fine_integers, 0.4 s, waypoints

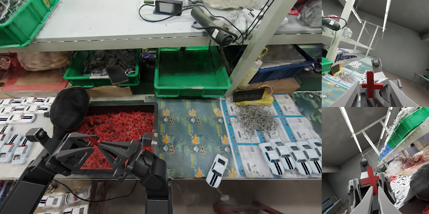R 580 -106 275, 35 84 42, 82 -6 -57, 7. L 582 -81 290, 20 -91 36, -93 -6 37, 36. Camera 484 -276 634, 52 3 -85, 0 -100 -4
57977,-10618,27512,-11774,-2994,-11469,671,58187,-8103,29046,11528,-5880,11998,3599

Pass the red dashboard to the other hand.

57977,-10618,27512,-11808,-2991,-11536,0,58078,-8177,29216,11613,-5889,11977,3756
